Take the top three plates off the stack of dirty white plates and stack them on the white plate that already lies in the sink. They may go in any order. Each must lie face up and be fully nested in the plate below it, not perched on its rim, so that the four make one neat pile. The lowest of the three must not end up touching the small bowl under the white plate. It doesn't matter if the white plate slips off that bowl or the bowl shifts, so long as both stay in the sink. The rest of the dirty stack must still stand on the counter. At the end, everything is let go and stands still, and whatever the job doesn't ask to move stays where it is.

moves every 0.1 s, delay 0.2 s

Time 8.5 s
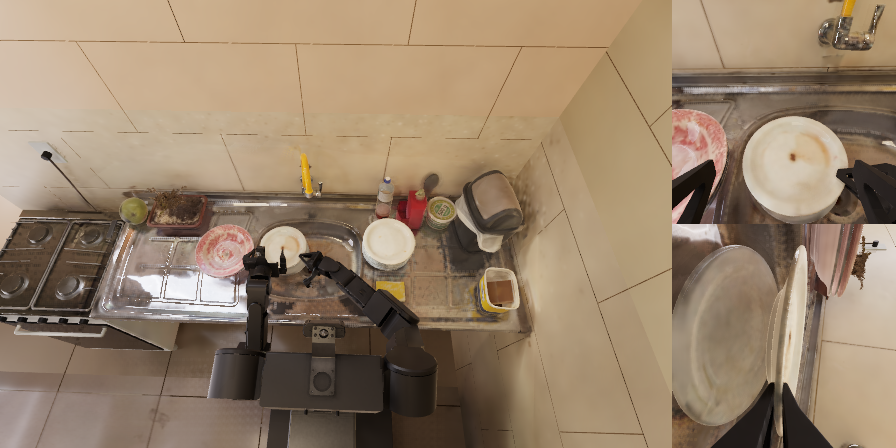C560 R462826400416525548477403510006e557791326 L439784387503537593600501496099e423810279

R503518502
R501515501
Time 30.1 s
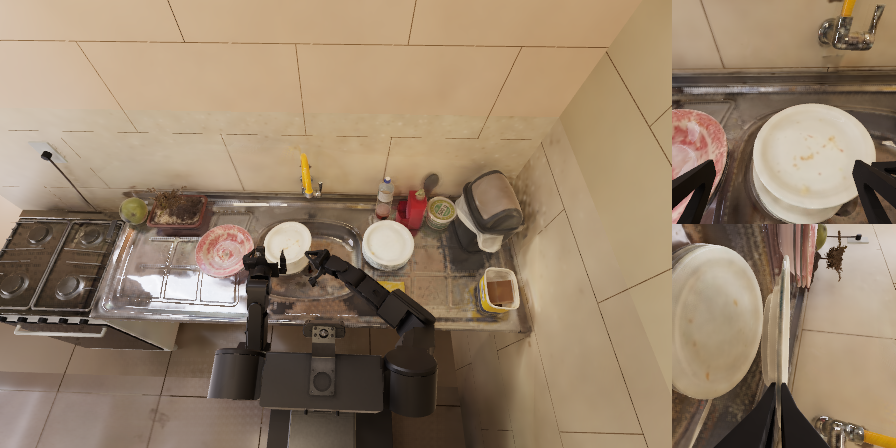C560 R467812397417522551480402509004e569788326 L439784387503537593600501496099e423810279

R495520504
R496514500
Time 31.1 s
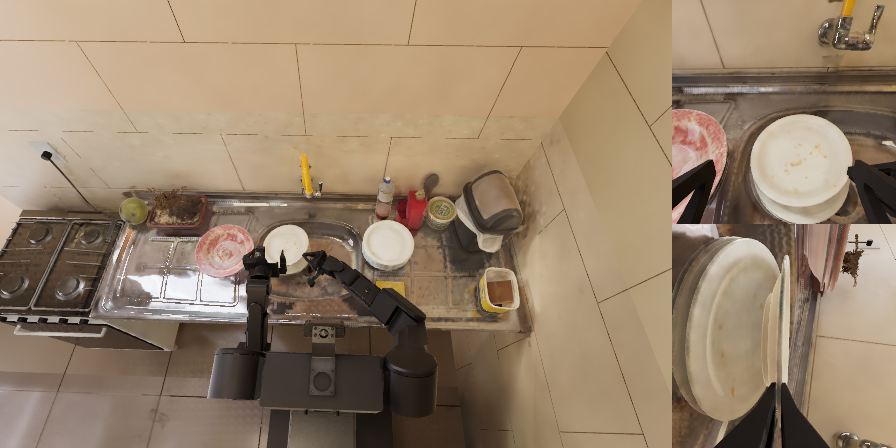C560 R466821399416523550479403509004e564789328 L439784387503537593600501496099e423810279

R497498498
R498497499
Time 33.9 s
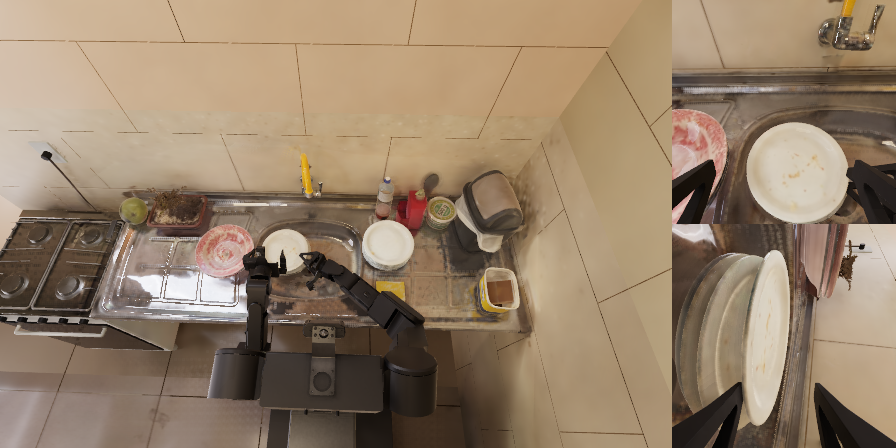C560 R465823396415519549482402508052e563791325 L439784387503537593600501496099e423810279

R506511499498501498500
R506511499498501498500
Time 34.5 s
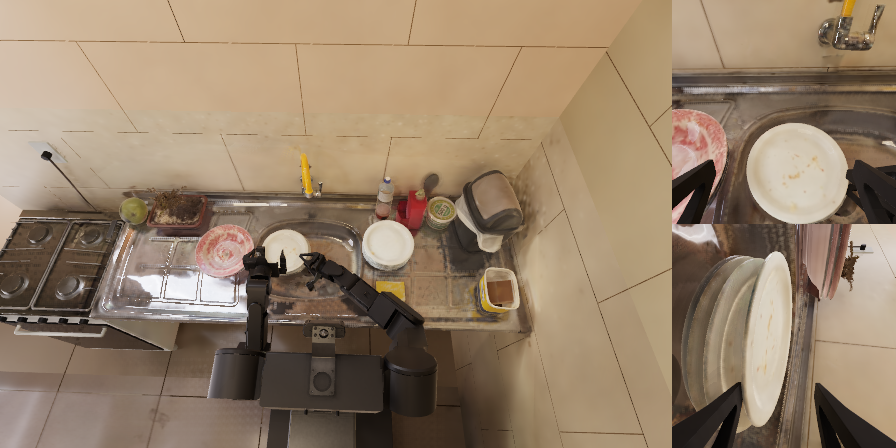C560 R465824396415520549482402508052e563791325 L439784387503537593600501496099e423810279

R503505500
R503504501
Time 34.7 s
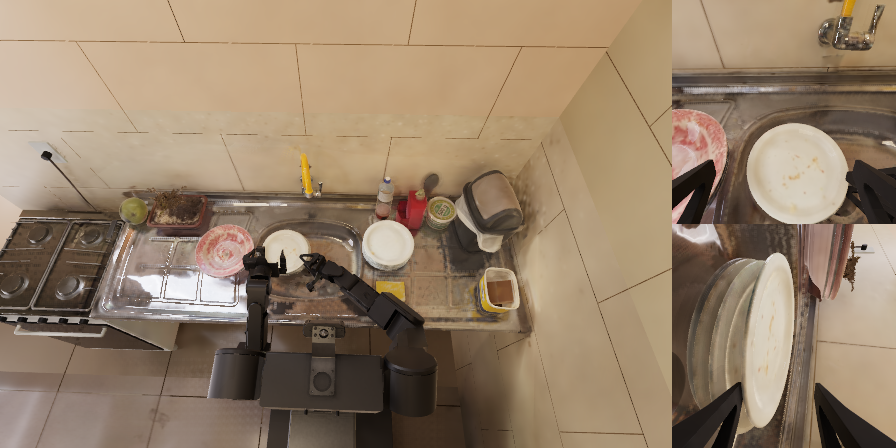C560 R465824396415520549482402509052e563791325 L439784387503537593600501496099e423810279

R503503501
R503503501
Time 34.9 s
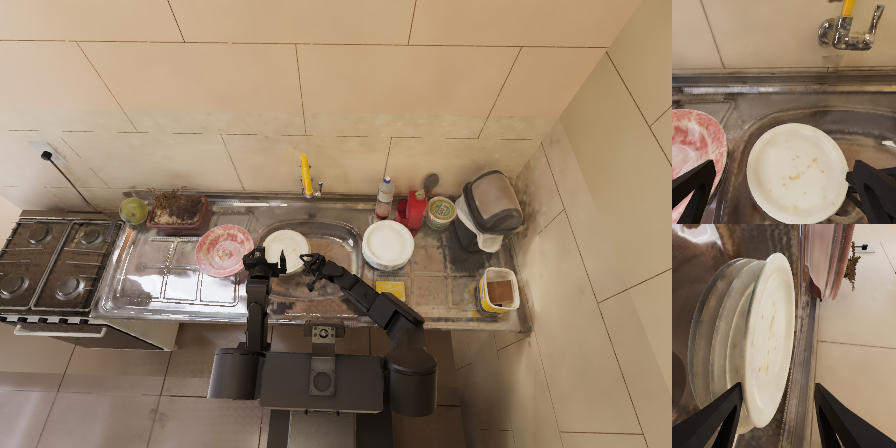C560 R465825396415521549482402509052e563791325 L439784387503537593600501496099e423810279

hold
hold
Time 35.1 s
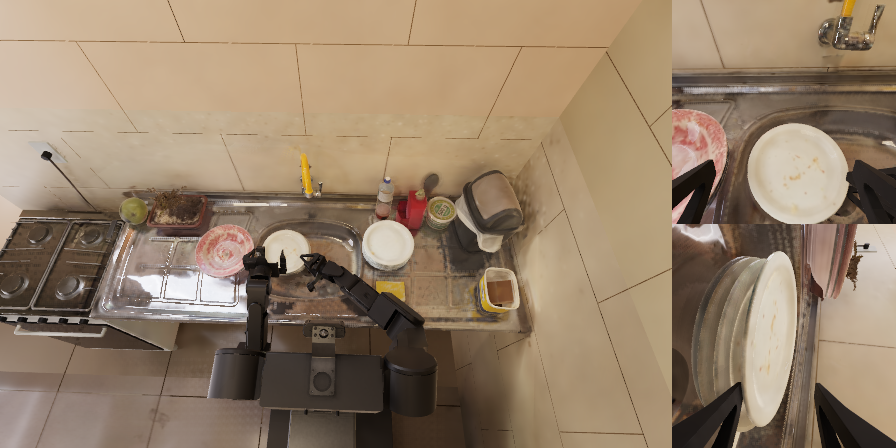C560 R466825396415521549481402509052e563791325 L439784387503537593600501496099e423810279

hold
hold
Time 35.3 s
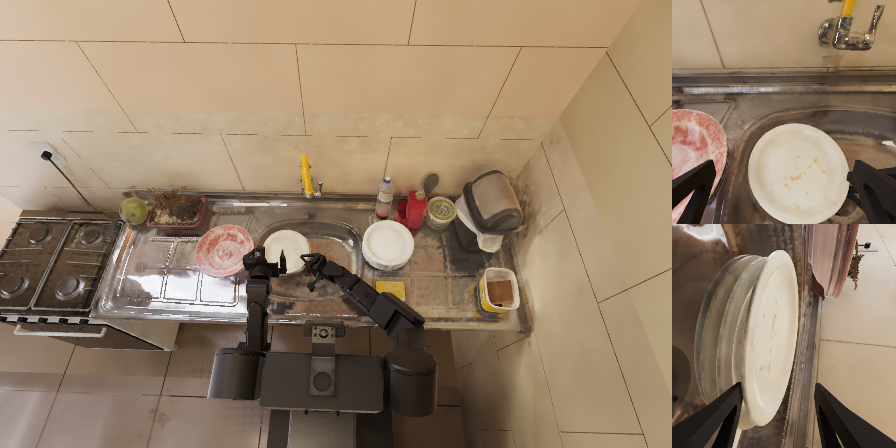C560 R466825396415521549481402509052e563791325 L439784387503537593600501496099e423810279

R501499501
R504499501
R504500501501500499519
R502499501501500499519
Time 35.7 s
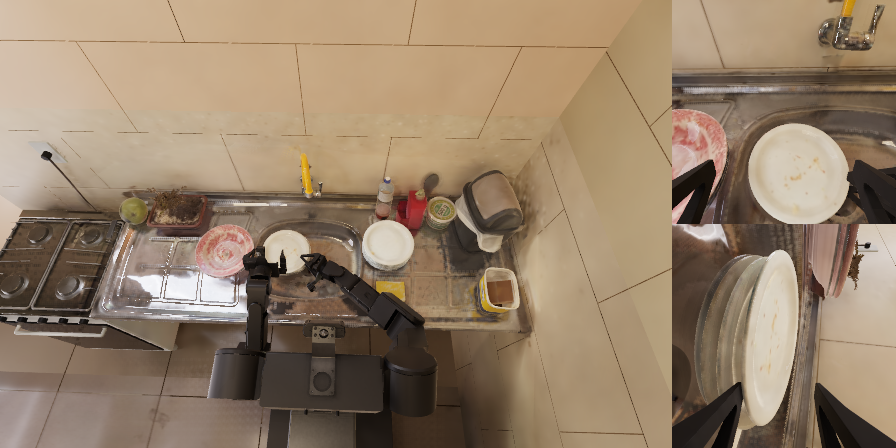C560 R466825396416521549481402510052e563791325 L439784387503537593600501496099e423810279

R499498500500500500511
R498497500
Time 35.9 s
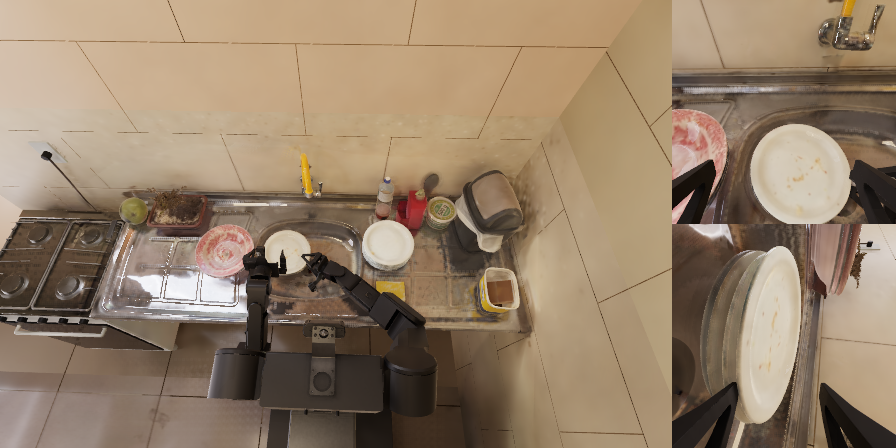C560 R468825396416521550481402509069e564791325 L439784387503537593600501496099e423810279

R498498500
R498498500
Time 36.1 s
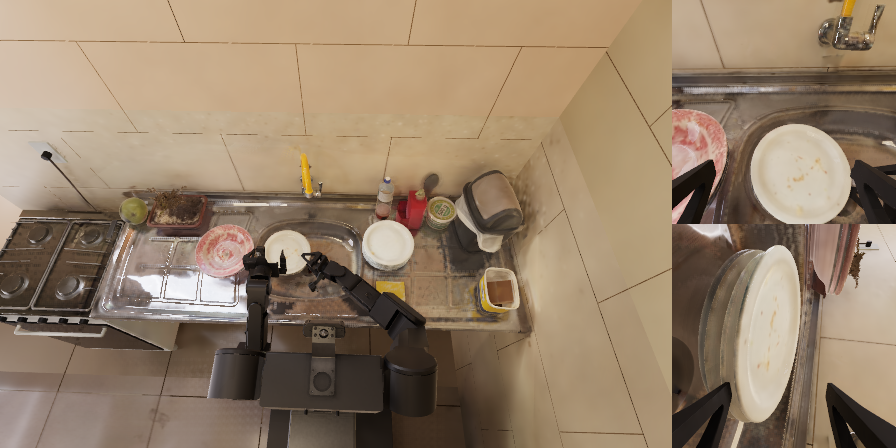C560 R468825396416522550480402509070e564791325 L439784387503537593600501496099e423810279

R503497498
R508496495
R514495492
R518498489
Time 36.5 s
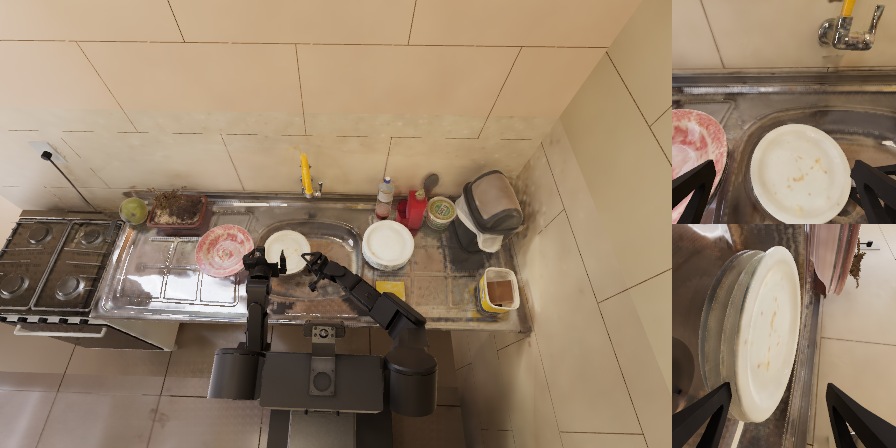C560 R469824395416522549480402509070e566791324 L439784387503537593600501496099e423810279

R517490488
R516480489
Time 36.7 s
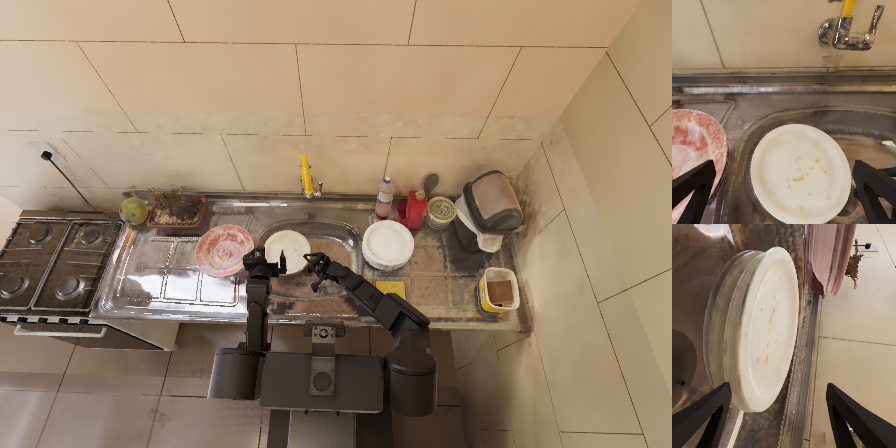C560 R472824394416522549479403509070e569790323 L439784387503537593600501496099e423810279

R515466489
R515460489501499503500
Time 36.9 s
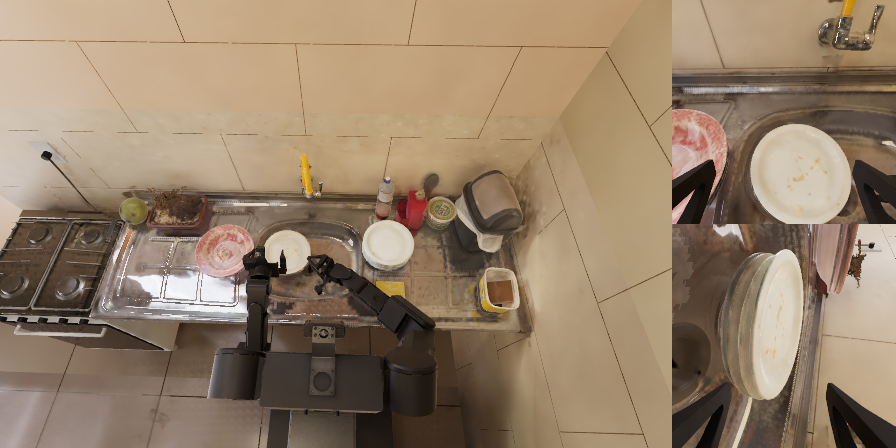C560 R476821391416524549478403510070e575789321 L439784387503537593600501496099e423810279

R513464490501499503500
R510470492
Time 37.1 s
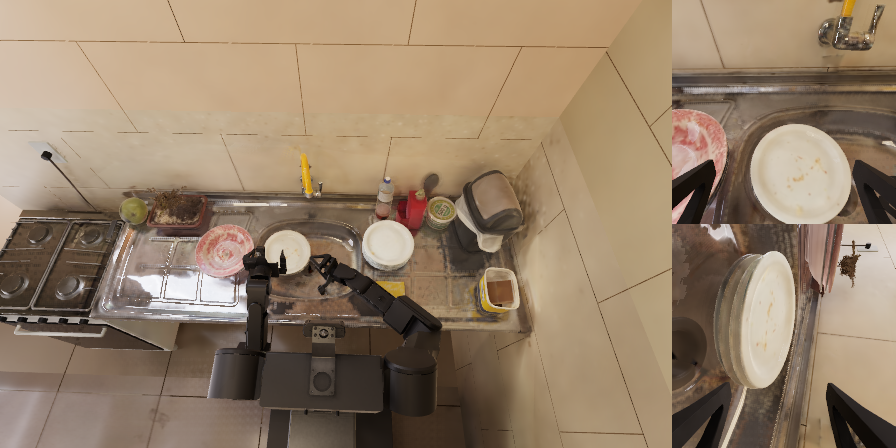C560 R479817390416524549479403510070e579788320 L439784387503537593600501496099e423810279

R504482496
R501490499
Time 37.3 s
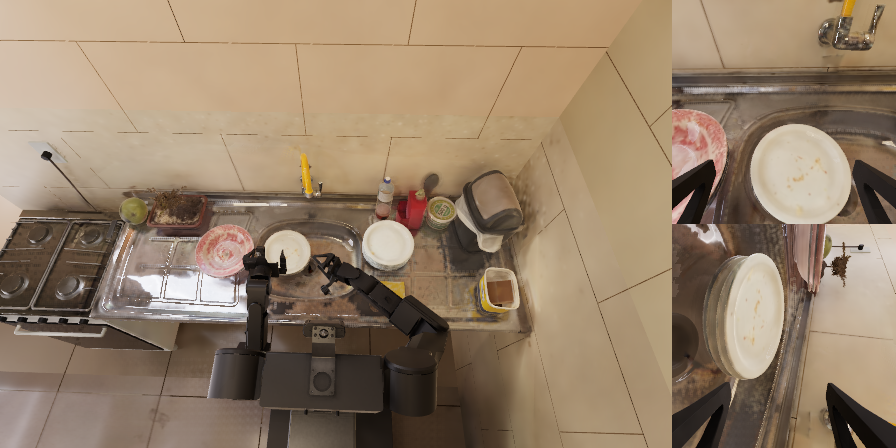C560 R481811388416523549479403510070e583787319 L439784387503537593600501496099e423810279

R500496501
R500497501
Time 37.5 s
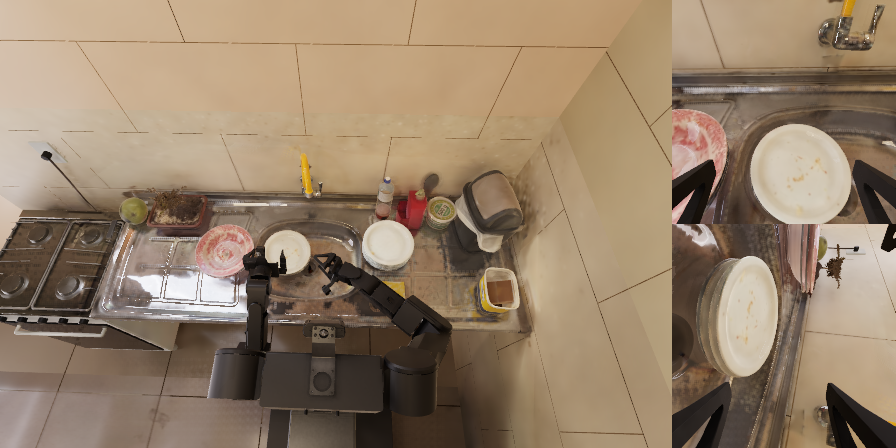C560 R481810387415522548480403509070e583787319 L439784387503537593600501496099e423810279

R500496501
R500497501
R500497500
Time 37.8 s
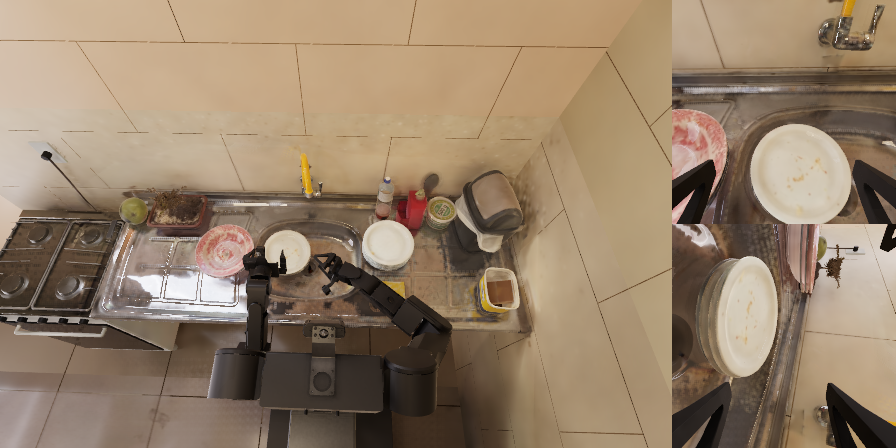C560 R481810387415522548480402509070e583787319 L439784387503537593600501496099e423810279

R500499500
hold
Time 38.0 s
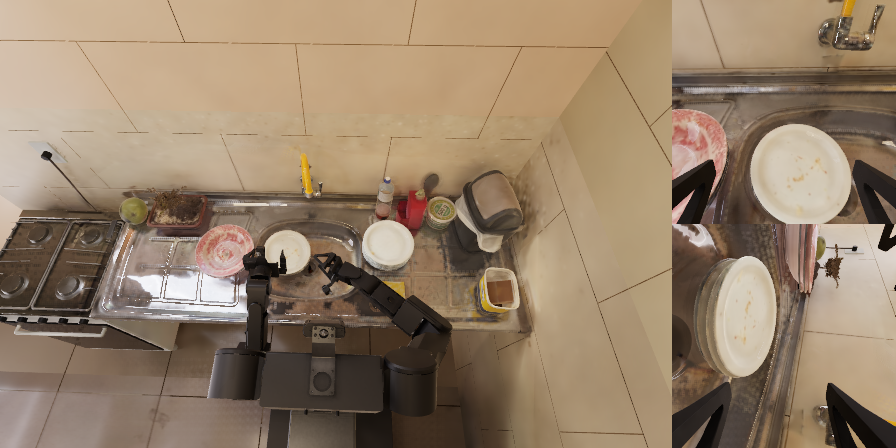C560 R481809387415522549480402509070e583787319 L439784387503537593600501496099e423810279

hold
hold
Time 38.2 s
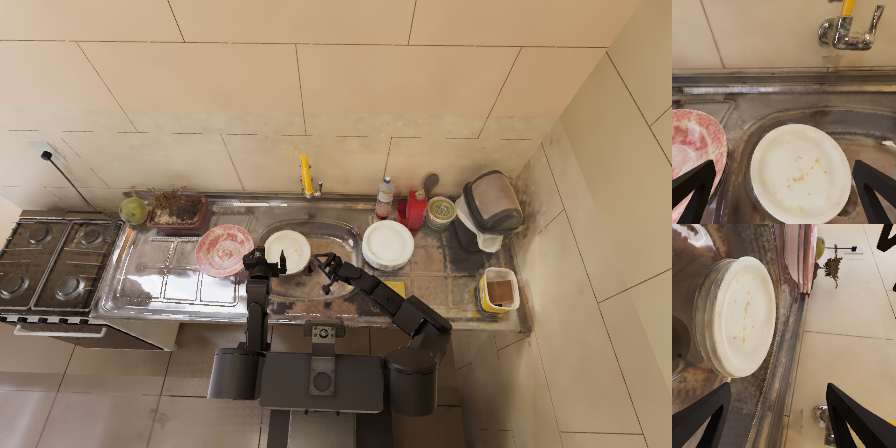C560 R481809387415522548481402509070e583787319 L439784387503537593600501496099e423810279

hold
hold
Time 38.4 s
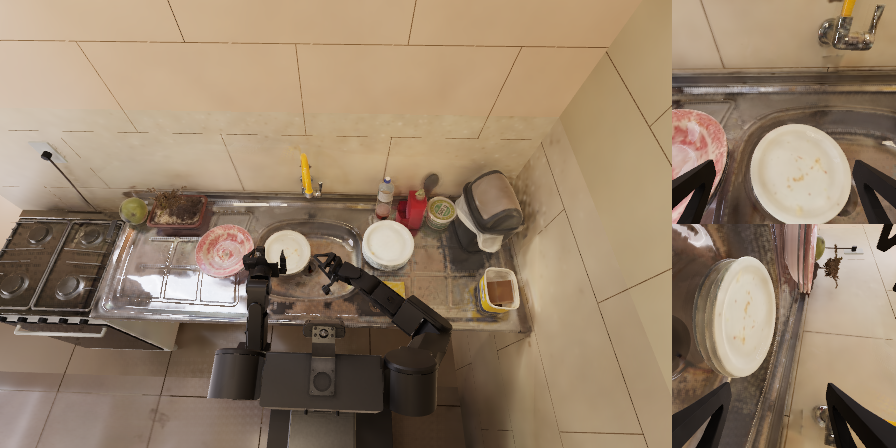C560 R481809387415522548481402509070e583787319 L439784387503537593600501496099e423810279

hold
hold
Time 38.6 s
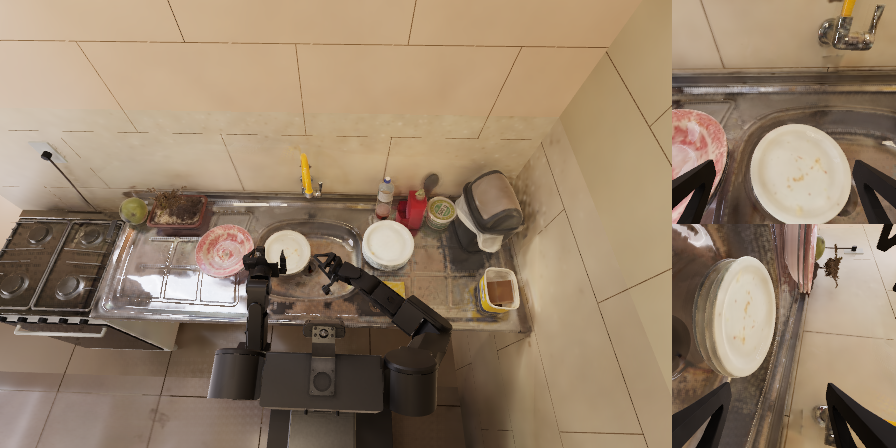C560 R481809387415522549481402509070e583787319 L439784387503537593600501496099e423810279

hold
hold
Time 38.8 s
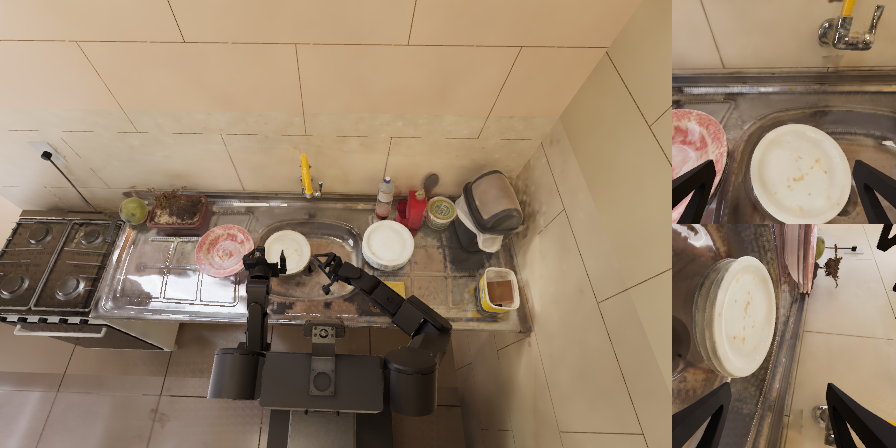C560 R481809387415522549481402509070e583787319 L439784387503537593600501496099e423810279

hold
hold
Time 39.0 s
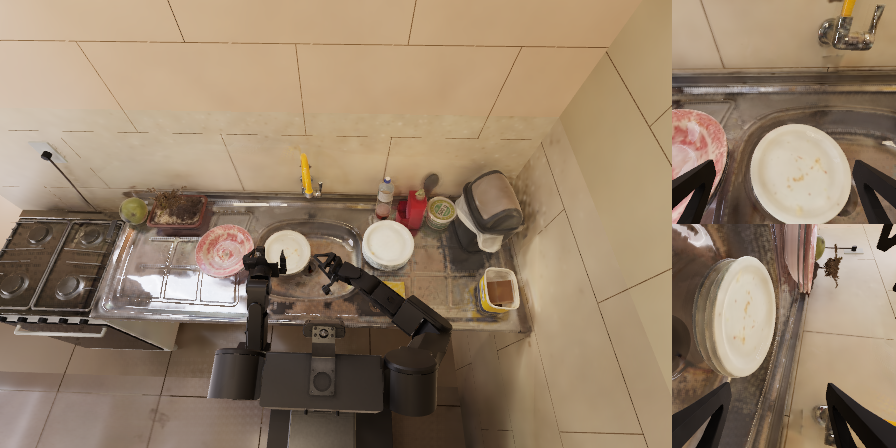C560 R481809387415522549481402509070e583787319 L439784387503537593600501496099e423810279

hold
hold
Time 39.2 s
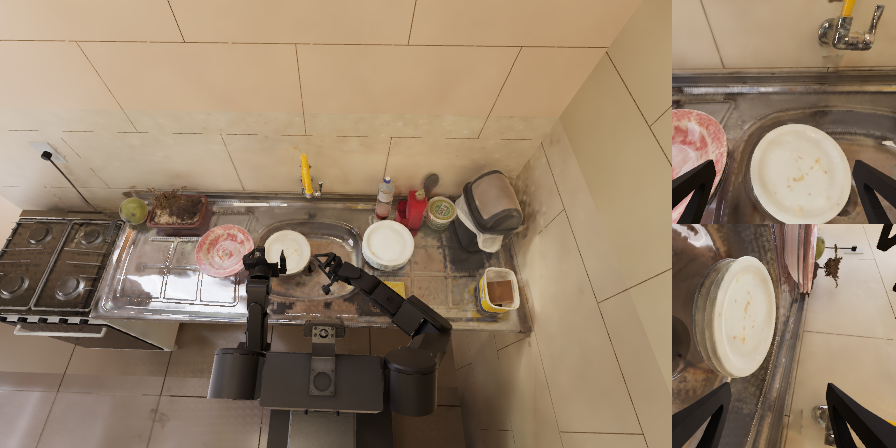C560 R481809387415522549481402509070e583787319 L439784387503537593600501496099e423810279

done
